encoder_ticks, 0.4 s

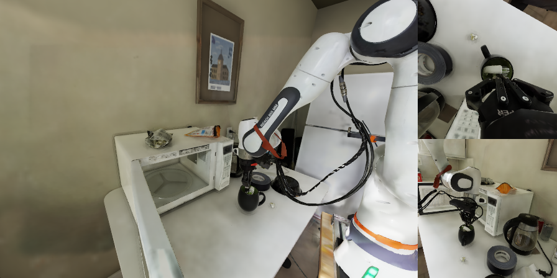R joints 0 6 -9 -148 -1 148 -20, 409 -68 109, -11 0 -99, -20 98 2, 3. Camera 190 552 546, 58 -76 -29, -79 -62 5
2047,2119,1946,367,2036,3732,1816,3

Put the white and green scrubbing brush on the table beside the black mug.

2040,1924,1934,303,1980,3623,1847,0
